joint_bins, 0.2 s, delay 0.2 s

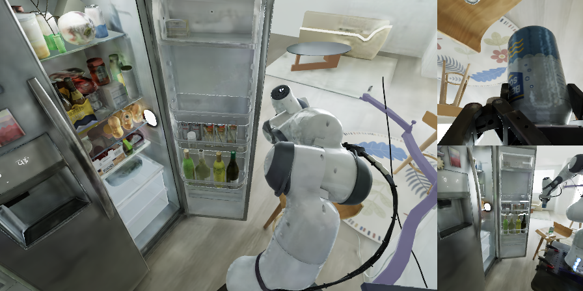R joints -72 18 21 -101 -46 146 59, 428 -631 1076, 9 -60 -80, 99 15 -1, 66. Camera -66 218 1762, 59 -46 -66, -62 -78 -1

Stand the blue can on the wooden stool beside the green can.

124 163 129 149 98 132 156 75
